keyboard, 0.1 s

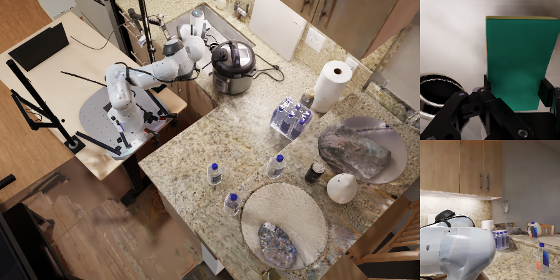R -81 1742 1641, -1 98 19, -96 -6 26, 59. Camera 1784, 0 89 46, 100 0 0

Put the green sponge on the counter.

> x40
